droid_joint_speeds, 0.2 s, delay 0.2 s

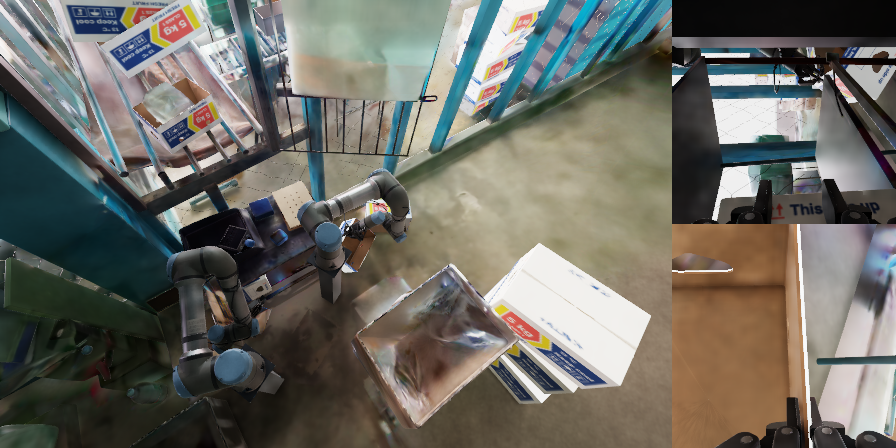R joints -24 6 75 45 69 -42, 106 -625 219, 55 39 -74, 78 6 62, 6. L joints 47 -8 133 -119 139 -86, 212 9 414, -7 -99 -8, 0 8 -100, 36. Camera -371 214 2070, 27 -41 -87, -84 -54 0

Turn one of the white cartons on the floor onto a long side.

[-0.22, 0.10, -0.15, 0.30, -0.01, -0.30, 0.93, 0.00, 0.00, 0.00, 0.00, 0.00, 0.00, 0.59]
